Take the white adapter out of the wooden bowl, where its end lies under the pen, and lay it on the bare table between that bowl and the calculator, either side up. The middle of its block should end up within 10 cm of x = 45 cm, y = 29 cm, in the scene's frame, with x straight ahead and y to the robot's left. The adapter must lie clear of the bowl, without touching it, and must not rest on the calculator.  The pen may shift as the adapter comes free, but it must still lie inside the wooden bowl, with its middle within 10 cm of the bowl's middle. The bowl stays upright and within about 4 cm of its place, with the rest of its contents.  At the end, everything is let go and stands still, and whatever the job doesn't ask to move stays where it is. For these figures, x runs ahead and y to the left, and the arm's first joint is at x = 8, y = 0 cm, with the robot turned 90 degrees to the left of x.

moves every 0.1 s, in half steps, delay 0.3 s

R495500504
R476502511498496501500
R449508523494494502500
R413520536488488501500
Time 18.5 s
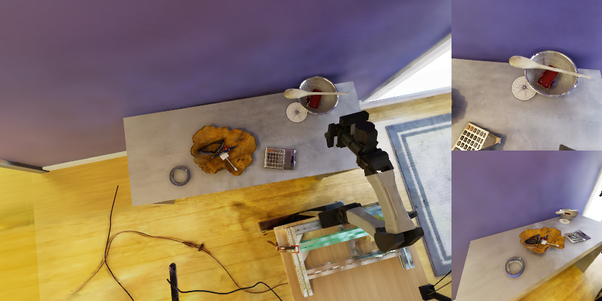C579 R604769321481568570597500525073

R381540541482486501500
R356554540479486500500
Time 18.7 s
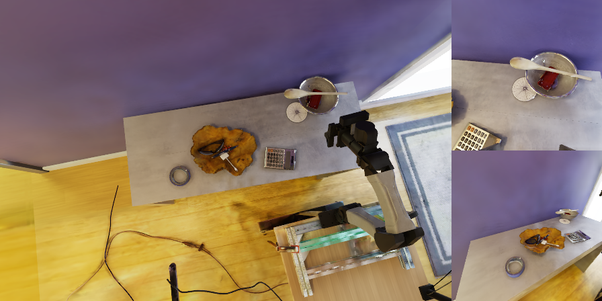C579 R603767321480568571596501526073

R330564531479486498500
R309578518478486496500
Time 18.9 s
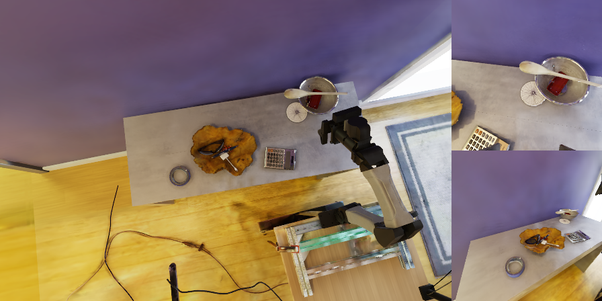C579 R595768325476569568595502531073

R293594498480486495500
R288614475479486492500
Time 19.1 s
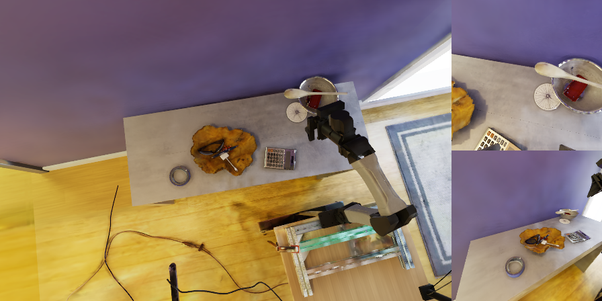C579 R581771328472572563593504537073

R289628449481488491500
R298636430482488489500
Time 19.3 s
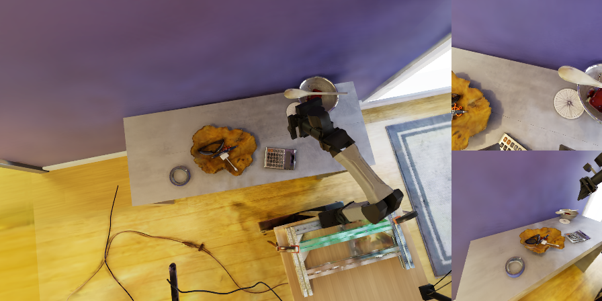C579 R564776329467575558590506543073

R315640410486490487500
R338638402488492489500
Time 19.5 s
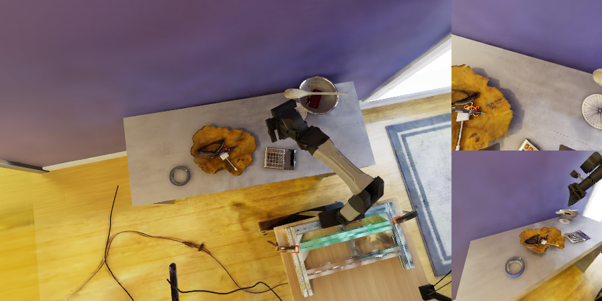C579 R545784327465578551587507549073

R368634397490494488500
R396620410492496488500
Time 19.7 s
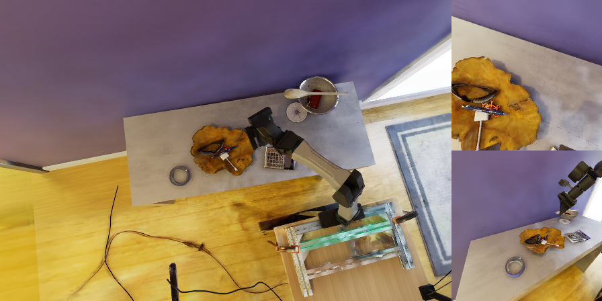C579 R526794320463581546584507554073

R427602428495500489500
R462576455497502490500
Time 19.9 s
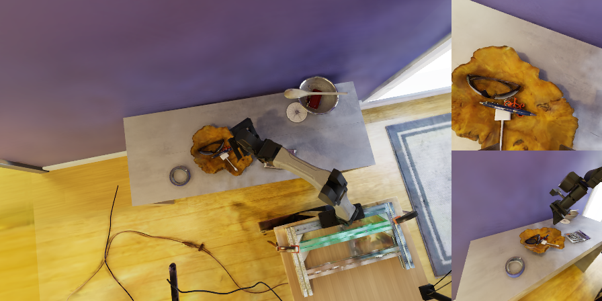C579 R512804311463583541581507559073

R490552480500504492500
R503536497500504492500
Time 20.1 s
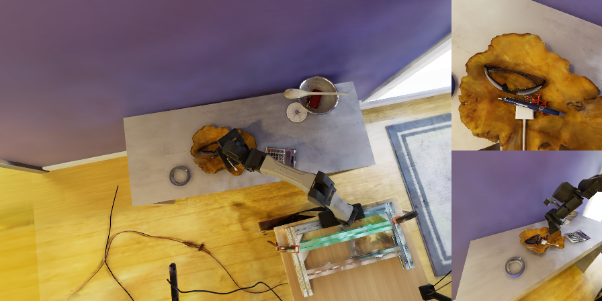C579 R502812303462584539579507561073

R505532503500504494500
R507532502500504492500
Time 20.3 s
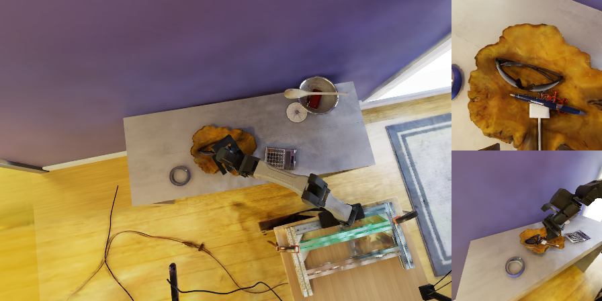C579 R499815298463585538578507562073

R508536500498504492500
R509536502498502492500
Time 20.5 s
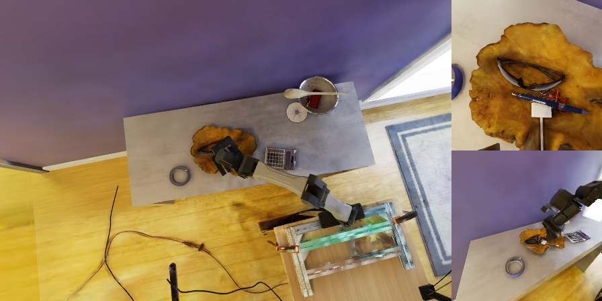C579 R498815298463585538579507562073

R510536499498502492500
R508526498498502492500
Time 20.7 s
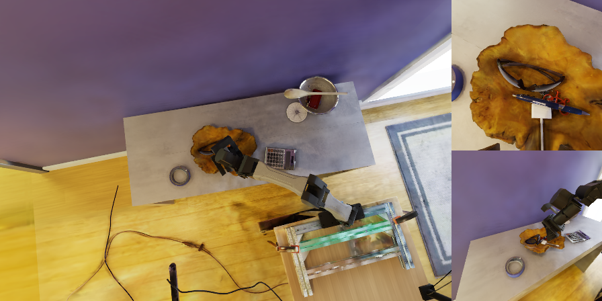C579 R498815298463584539579507561073

R506514498
R504504499
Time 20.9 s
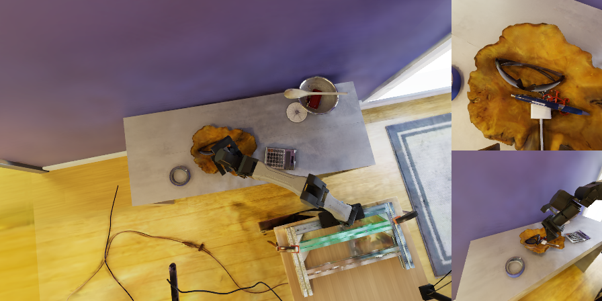C579 R498817298464585539579506561073

R498496501
R498494501
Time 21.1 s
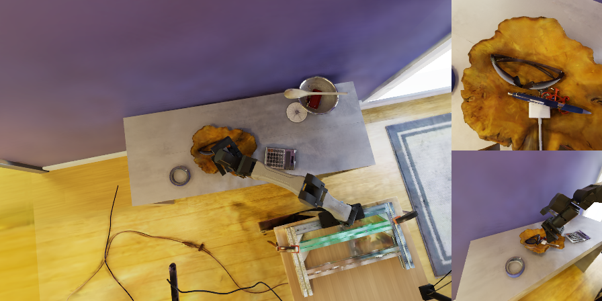C579 R499820298466586538580505560073

R498494501
R500496500
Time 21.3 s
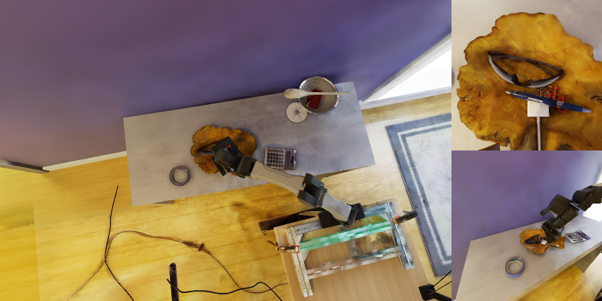C579 R499820298467586538580504560073

hold
hold
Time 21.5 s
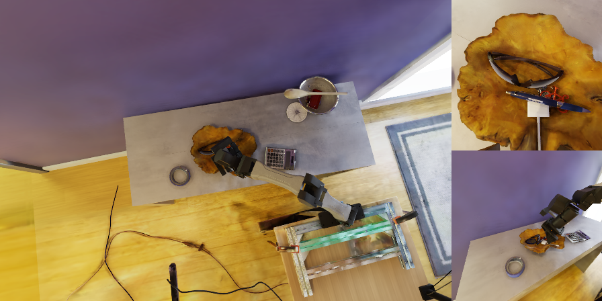C579 R499820298467586538580504560073

R504516513502500501478
R505534526503502503478
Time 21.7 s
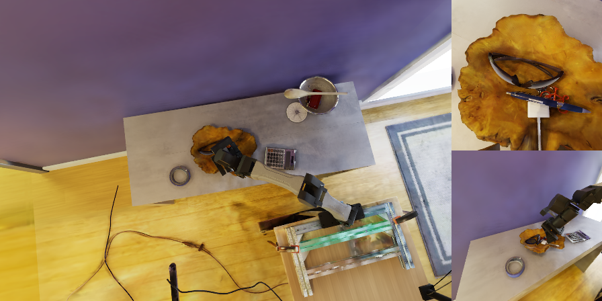C579 R499820298467586538580504560073

R509536522502502501490
R523556520500502492508
